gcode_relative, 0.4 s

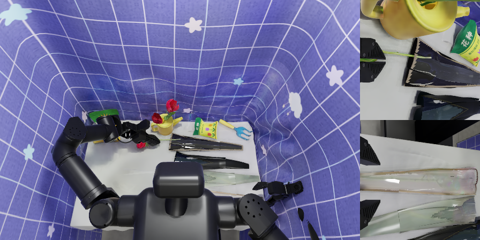R 112 -393 101, 1 48 -88, 100 -2 0, 62. L 439 119 25, 6 -62 -78, -99 -11 1, 4. Camera -101 -5 1235, 50 -1 -87, 0 -100 1

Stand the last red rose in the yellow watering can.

T1 G91 G1 X0.0 Y0.0 Z0.0 A0.0 B0.0 C0.0 S62.3
T2 G91 G1 X-5.4 Y65.3 Z47.3 A13.3 B-0.1 C-2.2 S0.0
